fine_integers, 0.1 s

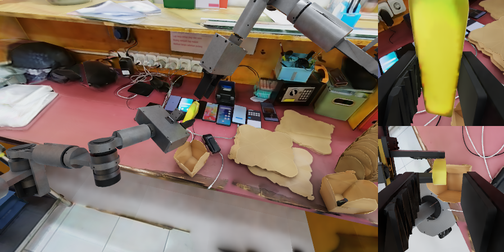R 611 -48 315, -15 45 -88, 70 -58 -42, 33. L 589 3 221, 70 -58 -41, -70 -68 -22, 27. Base. Head 0 45. Camera 172 -1 610, 70 0 -71, 0 -100 1
61132,-4770,31454,-24278,-10545,-644,3333,58894,347,22104,21893,-11074,15464,2704,0,0,0,-4,7854

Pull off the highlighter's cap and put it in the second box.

60908,-4226,30417,-24303,-10522,-635,3346,58894,347,22104,21893,-11074,15464,1624,0,-1,-2,4,7855
